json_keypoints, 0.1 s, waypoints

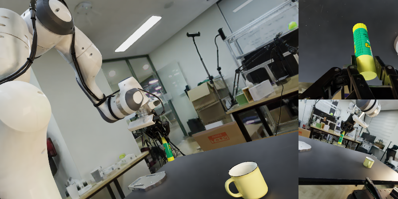R 619 230 229, 29 14 -95, -20 98 8, 30. Camera -68 -471 378, 71 70 6, 65 -62 -43
{"arm": {"points": [583.8, 213.6, 342.9, 624.1, 206.1, 227.5, 614.0, 254.6, 231.4]}}

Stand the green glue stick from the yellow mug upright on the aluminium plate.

{"arm": {"points": [601.3, 264.0, 332.1, 641.7, 270.5, 218.9, 636.8, 290.0, 220.0]}}
